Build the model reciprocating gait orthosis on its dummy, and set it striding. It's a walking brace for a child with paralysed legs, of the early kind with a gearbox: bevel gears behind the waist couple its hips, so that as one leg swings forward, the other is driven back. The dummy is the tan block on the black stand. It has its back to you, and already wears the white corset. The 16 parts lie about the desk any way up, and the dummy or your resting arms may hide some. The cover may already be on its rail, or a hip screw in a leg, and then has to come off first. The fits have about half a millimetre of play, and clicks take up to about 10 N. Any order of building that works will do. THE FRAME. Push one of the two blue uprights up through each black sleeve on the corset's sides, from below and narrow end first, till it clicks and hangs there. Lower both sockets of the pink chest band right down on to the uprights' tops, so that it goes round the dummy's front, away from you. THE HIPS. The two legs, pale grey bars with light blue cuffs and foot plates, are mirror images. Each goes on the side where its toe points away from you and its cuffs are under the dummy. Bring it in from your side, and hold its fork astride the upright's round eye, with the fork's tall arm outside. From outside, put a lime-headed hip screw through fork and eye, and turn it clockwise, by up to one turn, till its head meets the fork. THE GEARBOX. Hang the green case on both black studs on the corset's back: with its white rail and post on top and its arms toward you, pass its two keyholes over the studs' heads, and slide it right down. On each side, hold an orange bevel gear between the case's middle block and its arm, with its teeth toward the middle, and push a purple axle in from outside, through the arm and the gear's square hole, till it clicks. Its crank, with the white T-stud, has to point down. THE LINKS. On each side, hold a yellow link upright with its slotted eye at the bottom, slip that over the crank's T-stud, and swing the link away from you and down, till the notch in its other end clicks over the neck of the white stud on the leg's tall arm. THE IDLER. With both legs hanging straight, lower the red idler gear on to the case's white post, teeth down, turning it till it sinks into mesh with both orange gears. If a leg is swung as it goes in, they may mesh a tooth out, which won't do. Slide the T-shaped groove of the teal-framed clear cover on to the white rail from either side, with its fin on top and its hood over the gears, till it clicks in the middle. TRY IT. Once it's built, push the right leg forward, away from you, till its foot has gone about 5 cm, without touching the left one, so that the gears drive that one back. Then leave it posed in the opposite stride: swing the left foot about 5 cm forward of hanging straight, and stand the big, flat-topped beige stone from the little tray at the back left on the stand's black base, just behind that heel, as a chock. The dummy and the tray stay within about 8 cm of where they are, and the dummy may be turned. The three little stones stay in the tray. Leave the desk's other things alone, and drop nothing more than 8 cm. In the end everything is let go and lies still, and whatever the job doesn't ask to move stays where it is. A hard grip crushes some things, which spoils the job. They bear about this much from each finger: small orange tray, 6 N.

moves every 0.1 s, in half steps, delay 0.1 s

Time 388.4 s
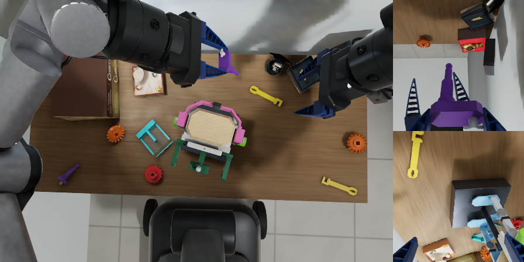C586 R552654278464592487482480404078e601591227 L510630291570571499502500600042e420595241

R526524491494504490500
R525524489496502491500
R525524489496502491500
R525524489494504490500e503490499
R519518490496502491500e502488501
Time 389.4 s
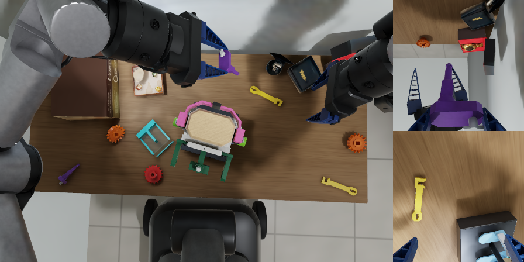C586 R562663274478596483473478406078e601590226 L510630291570571499502500600042e420595241

R525522489496502491500
R527522490496504491500
R521520491496502491500
R521520491496502491500e499492502
R522520490496504491500e500492500
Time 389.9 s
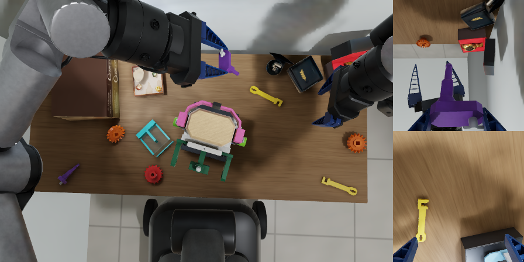C586 R568668272485597481470477407078e601591226 L510630291570571499502500600042e420595241

R526518491497504489500
R526520491497502489500
R522522490497502489500
R522522490497504489500
R522522490496502491500
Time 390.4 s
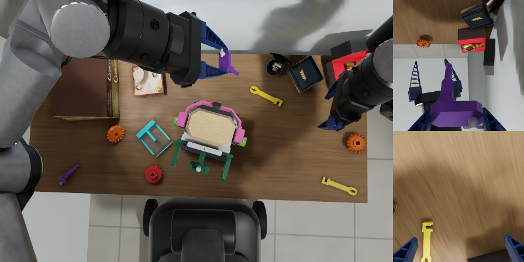C586 R574672271493598480464478409078e601591226 L510630291570571499502500600042e420595241

R518518489497502494500
R518520489498502492500
R522522490499502490500
R523522488497502489500
R525520489497502489500
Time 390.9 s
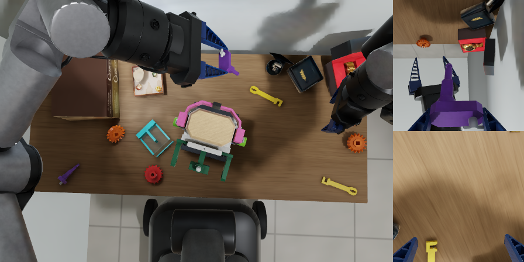C586 R578676269499598478461480410078e602592226 L510630291570571499502500600042e420595241

R523522488496504491500
R523522488496504491500
R523522488497502489500
R519518490498502492500
R518520489498502492500
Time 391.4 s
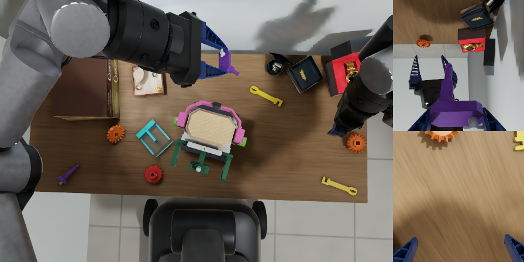C586 R584681267506597476457481412078e601593225 L510630291570571499502500600042e420595241

R520522489499502490500
R523522488499502490500
R523520488498502492500
R524520486496504491500
R524522486497504489500
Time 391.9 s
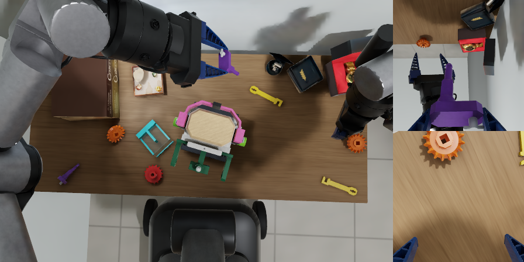C586 R589685265513596475453484413078e602595225 L510630291570571499502500600042e420595241

R523522488499502490500
R518518489498502492500
R519518488498502492500
R521520487499502490500
R524522486499502490500
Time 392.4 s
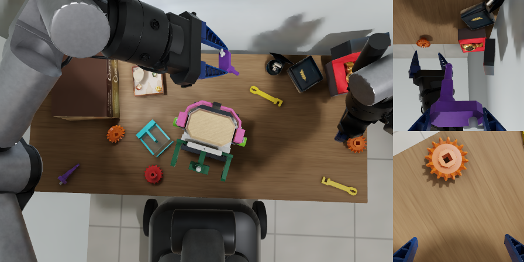C586 R595689263520595474449488415078e601596225 L510630291570571499502500600042e420595241

R521520487499502490500
R521520487499502490500
R521520487499502490500
R522520485499502490500
R520518489498502492500
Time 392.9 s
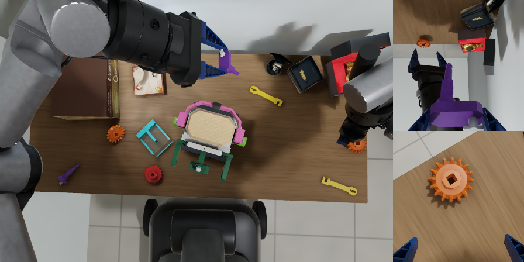C586 R600694260528593474446492416078e601598225 L510630291570571499502500600042e420595241

R518516489498502492500
R518516489499502493500
R516516488499502493500
R516514488499502493500
R512512491
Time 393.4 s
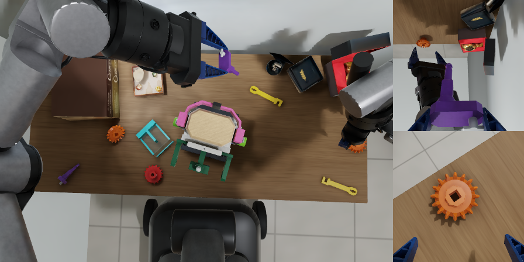C586 R604697258532591473444496417078e601600224 L510630291570571499502500600042e420595241

R512510491498500495500e495498504
R511510493498502495500e494498506
R509508496
R507506495499500497500
R508506493498500495500
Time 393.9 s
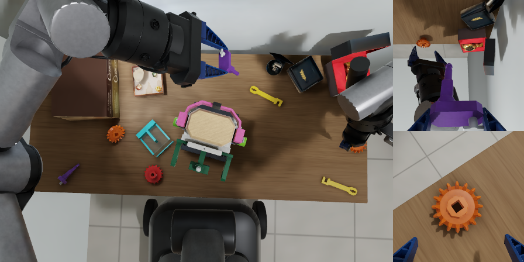C586 R607699257535590473443497418078e600600225 L510630291570571499502500600042e420595241

R508508493
R508508493499500497500
R511508493500502496500
R511508493
R510508494498500495500
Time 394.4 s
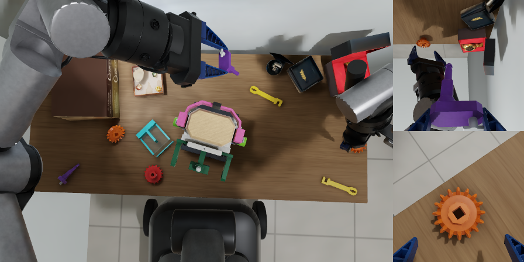C586 R608700256537589473442499418078e600601225 L510630291570571499502500600042e420595241

R510508494
R507508492
R511508493500502496500
R508506493
R505504496
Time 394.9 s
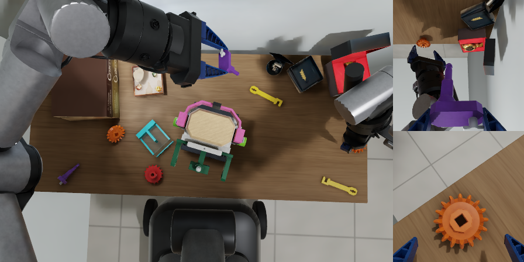C586 R610701256539588472441501419078e600602225 L510630291570571499502500600042e420595241

hold
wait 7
R502506497
R505512496
R506516494
R507514495498500499500
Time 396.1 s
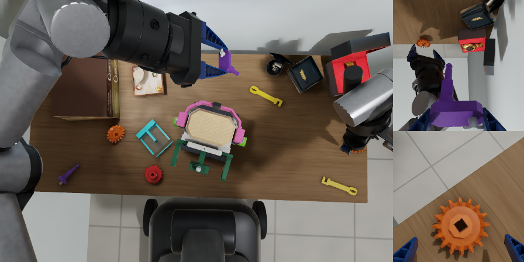C586 R611704255540587472441501419078e600603225 L510630291570571499502500600042e420595241

R506512494
R504510498
R504508498
R505508496
R505508496
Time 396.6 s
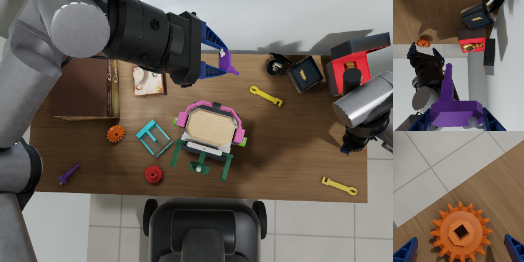C586 R612706254540587472441501419078e599604224 L510630291570571499502500600042e420595241

R505508496
R504508498
R504510498
R504510498
R503508495
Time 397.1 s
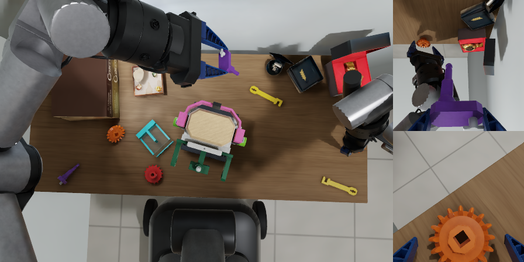C586 R613708253540587472441501419078e599606224 L510630291570571499502500600042e420595241

R505508496
R504508498
R504508498
R502506497
hold
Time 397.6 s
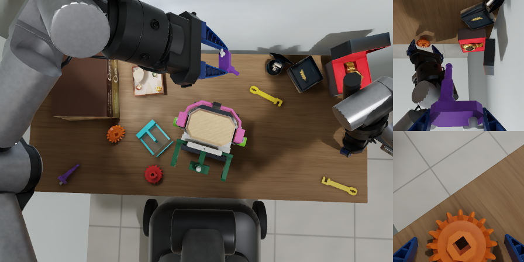C586 R614710252540587472441501419078e599607224 L510630291570571499502500600042e420595241

hold
R500500500500500500468
R500500500500500500468
R500500500500500500482
R500500500500500500487
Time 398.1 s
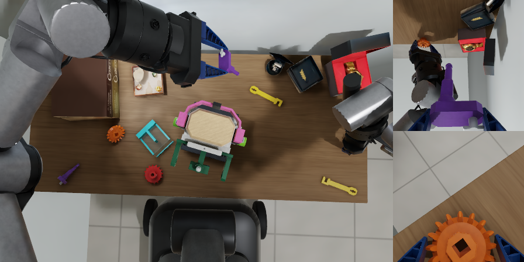C586 R614710252540587472441501419060e599606224 L510630291570571499502500600042e420595241

R500500500500500500487
R500500500500500500487
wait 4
R500488500
R500476500
R501476503
R500476504
R498472503
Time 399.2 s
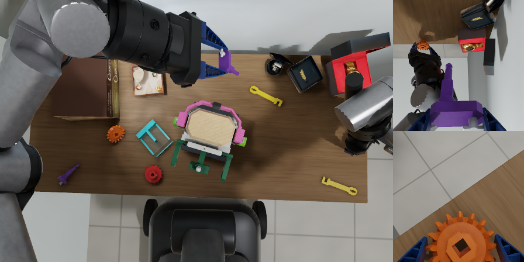C586 R614707252541587471442500419060e601604223 L510630291570571499502500600042e420595241

R498468503
R498474503
R498486503
R499494502
R499496502
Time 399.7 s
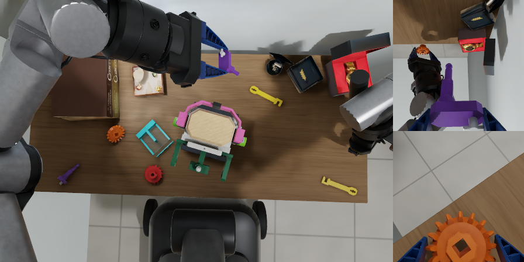C586 R614702252541587472442501419060e602601223 L510630291570571499502500600042e420595241

R499496502
R499496502
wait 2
R500500500501498498490e500500500
R505504498506496494490e506502494
R508508498512492486490e512504486
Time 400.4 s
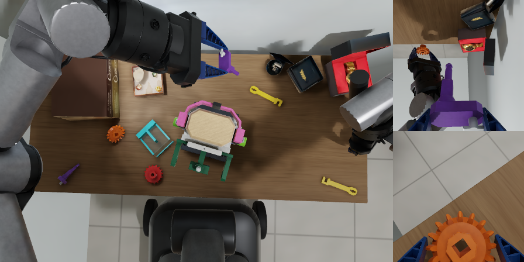C586 R615702253542587474443504418060e603601221 L510630291570571499502500600042e420595241

R504512498518488485490e516504479
R489514503525484489490e521504475
R475510507534482492490e525502468
R454506508538480498490e526500466
R433500508539482508490e523498467
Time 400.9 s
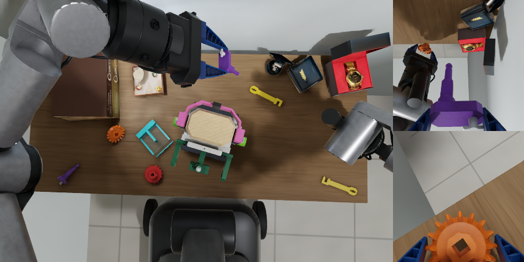C586 R611703256553585505455533417060e608601216 L510630291570571499502500600042e420595241

R417494508539484516490e522498469
R412486505537486521490e520498470
R413482499531490522490e517496475
R431482495523492520490e513496482
R456488493511494513490e507498488
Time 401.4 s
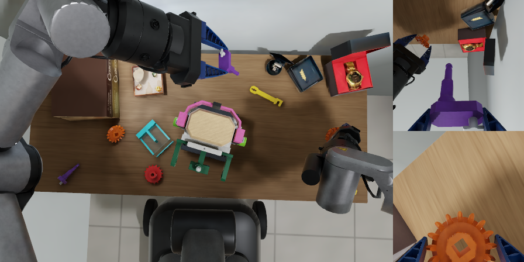C586 R590699259537585537456551426060e612600210 L510630291570571499502500600042e420595241

R483496493e503500495
R496500500
hold
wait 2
R496500500502498501490e501502498
R489502503503492502490e500504496
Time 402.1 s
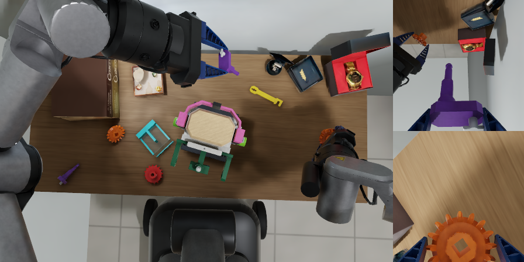C586 R588699258535585539456551426060e613601208 L510630291570571499502500600042e420595241

R478506506503486502490e501508494
R470508508506478501490e502512492
R455510511507470504490e502514488
R444510505509464505490e503516486
R434508504510460506490e504518481
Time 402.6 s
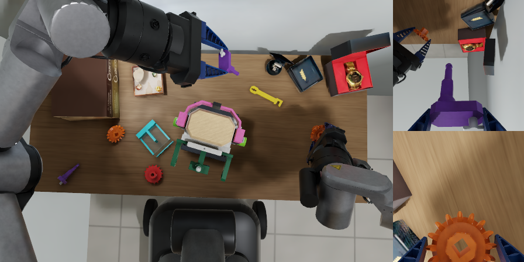C586 R579700262522582552472557422060e614603205 L510630291570571499502500600042e420595241

R424506496511456504490e503520479
R415502491513454505490e503522479
R406496483513448505490e503520474
R401492476516446504490e504520472
R399484468519448504490e502522471
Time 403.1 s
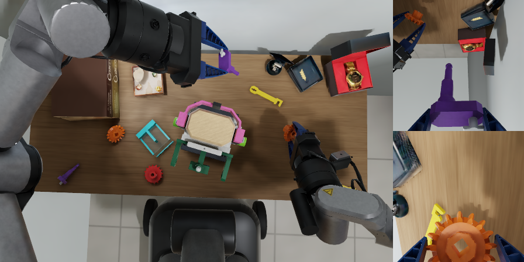C586 R557698261492574567506567426060e615608199 L510630291570571499502500600042e420595241

R396480457520446502490e503522470
R396474448521446503490e503520467
R399468443521448503490e503518467
R405466437522450501490e503516467
R411462434525452500490e502514469
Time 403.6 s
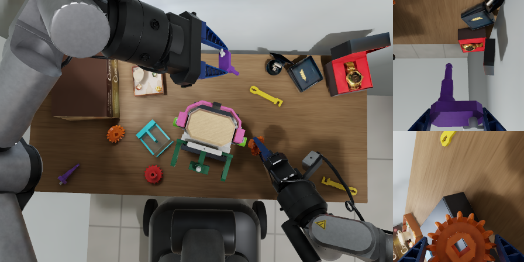C586 R530690249457559569537581454060e616612192 L510630291570571499502500600042e420595241

R418462430525456500490e502512469
R427464431522460501490e501512470
R437468432521464500490e502508471
R447468440521468500490e500508475
R454472447518474501490e500506479
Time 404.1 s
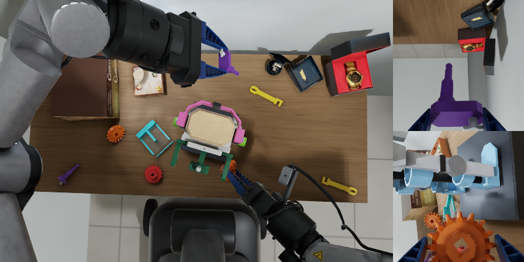C586 R512680232433544560549587490060e616615185 L510630291570571499502500600042e420595241

R466478458514480499490e500504484
R476484466510484499490e501502487
R484488479504492500490e500502491
R493494492e500502496
R497498498
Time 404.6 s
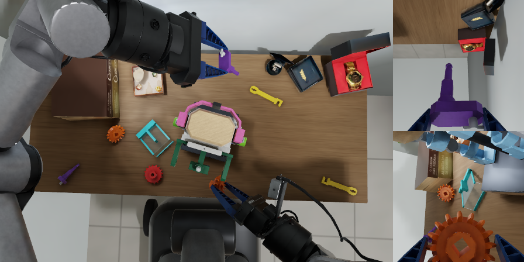C586 R507677226427540555550587503060e616616182 L510630291570571499502500600042e420595241

hold
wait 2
R488492500507496504490
R479484500515494506490
R477484501519492504490
R480490498514494503490
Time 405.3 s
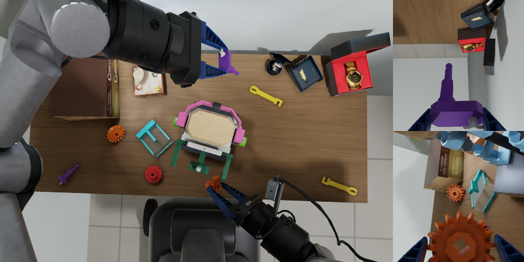C586 R503674226424533556547587513060e615618181 L510630291570571499502500600042e420595241

R481488501513496505490
R478486502518496505490
R478484502520494505490
R485490498514496503490
R484490500513496505490
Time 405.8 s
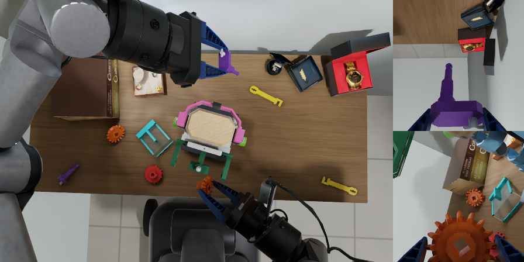C586 R499670226420521557542586527060e612623181 L510630291570571499502500600042e420595241

R478484502518496505490
R477482503522496506490
R486490501513496505490
R488490500513498505490
R483482502519498506490
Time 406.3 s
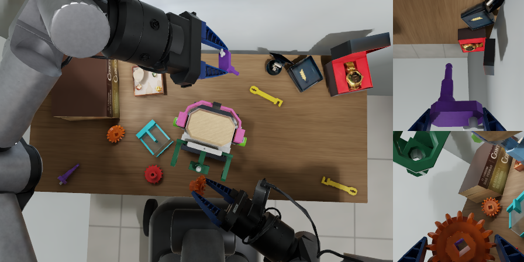C586 R494666227418508557537583542060e609627183 L510630291570571499502500600042e420595241

R478482502521496507490
R480480503523498508490
R482480504524498507490
R482482504521498507490
R484480505523500508490
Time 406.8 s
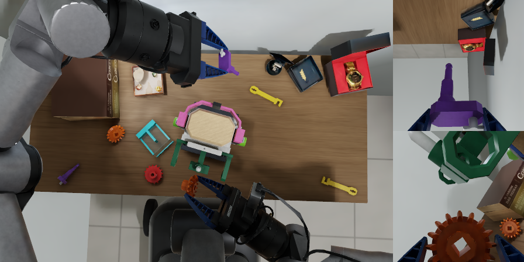C586 R490660228417491555530575558060e604632185 L510630291570571499502500600042e420595241

R484478505525502509490
R486482504518500508490
R486480504520502509490
R487476506526504510490
R488482505520502509490
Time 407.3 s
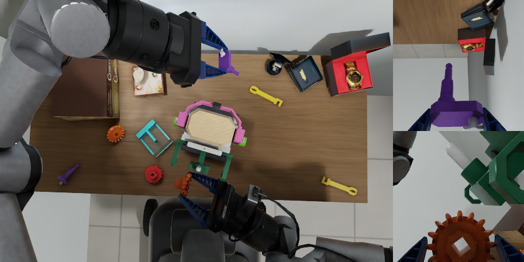C586 R486654229420472553526564573060e598637188 L510630291570571499502500600042e420595241

R492482507520504509490
R492476507524506511490
R493482505518504508490
R495492504507502504490
R499498502
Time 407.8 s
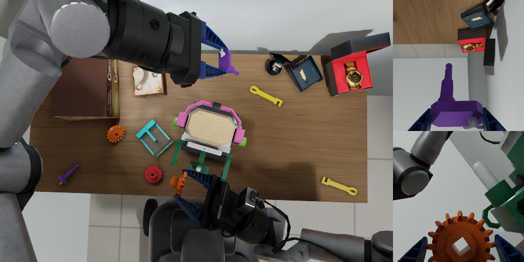C586 R485650230424459550524555580060e592641190 L510630291570571499502500600042e420596241

hold
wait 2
L472510496489496499490
L444520489481492496490
L432526491479488497490
L433522488475488495490
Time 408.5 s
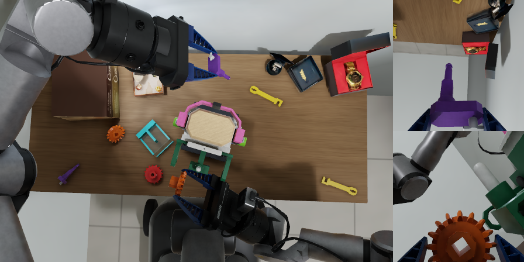C586 R485650230424458551524555580060e592641190 L502633289572569494497511599042e416597238

L433520485473486494490
L438520488478488494490
L439518486478488494490
L435516484474486492490
L447514488479488493490
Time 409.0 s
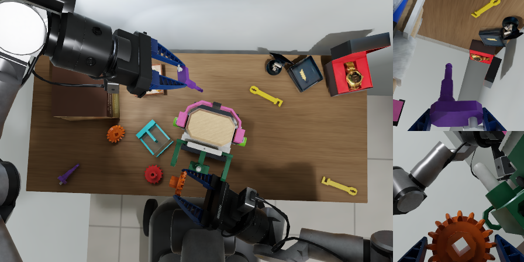C586 R485650230424458551524555580060e592641190 L486637285577563488488533594042e407601233

L449512485477486492490
L440512475472484489490
L456512484482490492490
L463510484480490491490
L458506476473486487490
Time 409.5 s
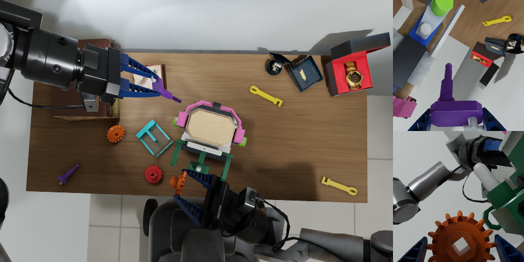C586 R485650230424458551524555580060e592641190 L475638280584553484483552584042e400604226

L452514471467484486490
L459512467468484484490
L467514465468484484490
L471514463468486484490
L479516460468488484490
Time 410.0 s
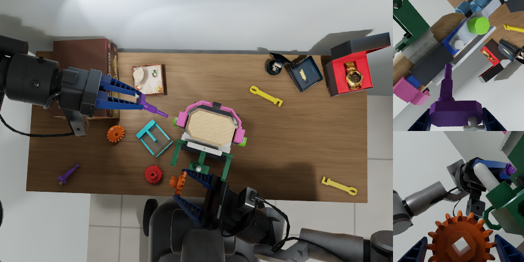C586 R485650230424458551524555580060e592641190 L465641272592535484482576562042e395609218

L483516461468486484490
L488518456468486484490
L491520456468486484490
L495522456467488486490
L498524455467488486490
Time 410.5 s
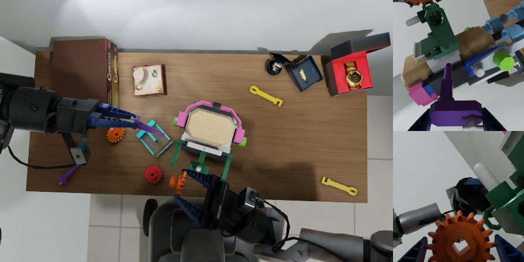C586 R485650230424458551524555580060e592641190 L462646262598516487489593535042e390615207

L501522457468488487490
L501522462474490490490
L502518469480492491490
L500514475483492493490
L503510479485494494490
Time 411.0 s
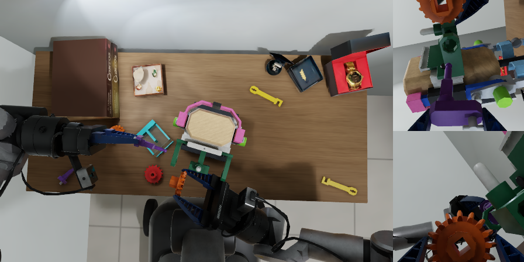C586 R485650230424458551524555580060e592641190 L463650253600504494496599514042e388619198

L503510483489496496490
L502508488490496497490
L501506489492498498490
L501506489492498498490
L501506489493498496490e503514483
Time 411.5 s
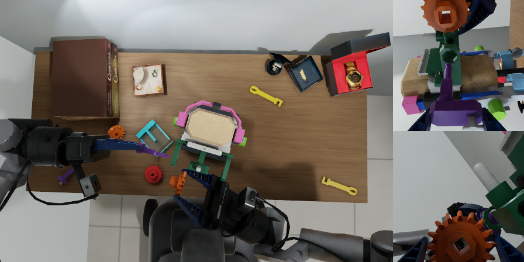C586 R485650230424458551524555580060e592641190 L463652250600501496499600505042e387620194

L501506489493498496490e504514481
L501504494
L500502496
hold
hold
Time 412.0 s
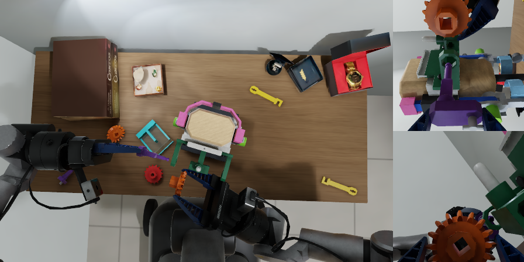C586 R485650230424458551524555580060e592641190 L464653248600499497501600502042e388621192

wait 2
R502500505
R504502509
R504500509
R504502509
R504500509
R504500509
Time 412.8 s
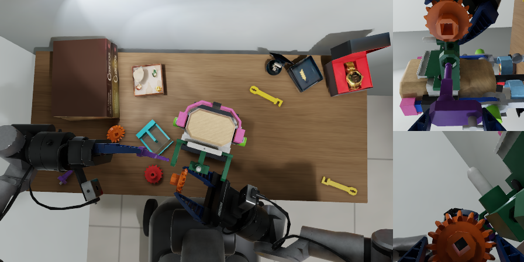C586 R485650232424458550524554581060e592641191 L464653248600499497501600502042e388622192

R503500511
R503500511
R504502509
R504502509
R503500511
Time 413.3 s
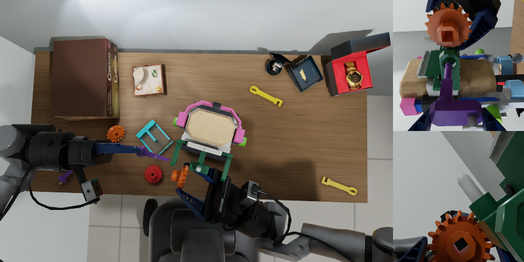C586 R486650234424458550524554581060e592641192 L464653248600499497501600502042e388622192

R502500508
R502500505
R502502505
R503502506
R502500508
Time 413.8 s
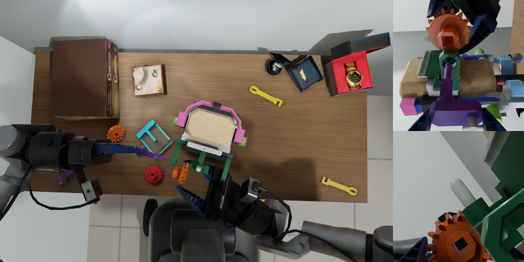C586 R486650236424458550524554581060e592640192 L464653248600499497501600502042e388622192

R502500508
R502500508
R502500505
hold
hold
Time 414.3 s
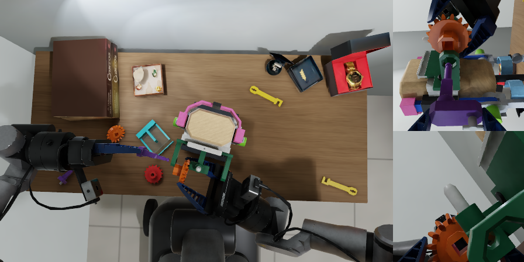C586 R487650237425458550524554581060e593640193 L464653248600499497501600502042e388622192

hold
R502502505 L502500501
R502502508 L504500500
R503500511 L507500499
R502500508 L505500498
R502500508 L505502498
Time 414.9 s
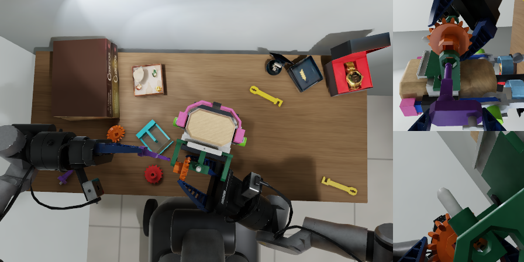C586 R487650239424458550524554580060e593640194 L464652249600499497501600503042e388622192

R502500508 L505502498
R502500508 L505500498
R502502508 L507502499
R503502511 L508502498497498501490
R502500508 L508500498
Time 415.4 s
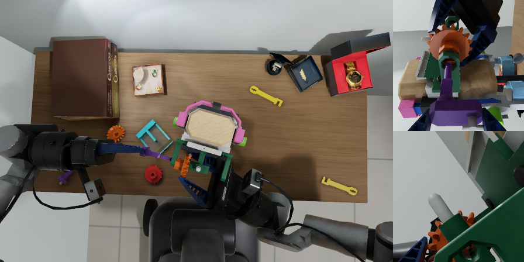C586 R488650241424458550524555580060e593639195 L466653249600499498501600502042e388622191

R502500504
hold
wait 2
R500498500500498500490 L505500498
R501498503 L514500496
L516502495
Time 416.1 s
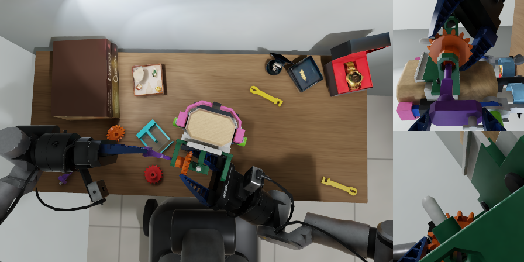C586 R488650241424458550523554581060e593639195 L468652248600499499501600502042e388622191

L510502494
L510502494
L512502495
L512502495
L512500495
